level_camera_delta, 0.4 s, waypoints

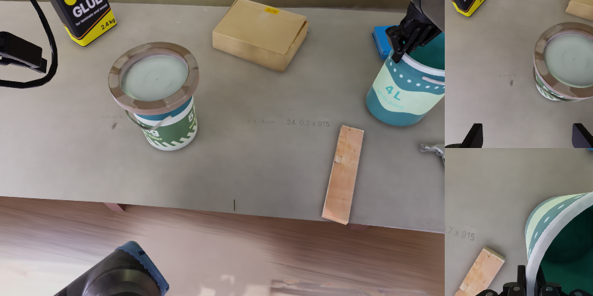R 396 529 552, 0 100 -1, 98 0 21, 11. L -336 333 354, 5 88 47, 99 0 -11, 88. Camera 743, -4 86 51, 100 4 0

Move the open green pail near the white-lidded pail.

R450450480500500500489
